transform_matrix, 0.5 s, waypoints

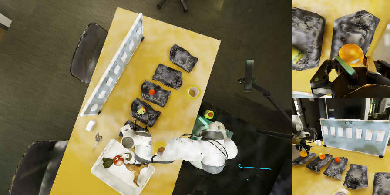R 534 246 76, 0 0 -100, -16 99 0, 68. Camera 529 31 1432, 3 -6 -100, -89 -46 0
matrix: -0.987 -0.162 -0.001 0.534 -0.162 0.987 -0.002 0.246 0.002 -0.002 -1.000 0.076; gripper: 0.068

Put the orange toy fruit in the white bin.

matrix: -0.987 -0.162 -0.011 0.530 -0.162 0.987 0.002 0.245 0.011 0.004 -1.000 0.080; gripper: 0.027
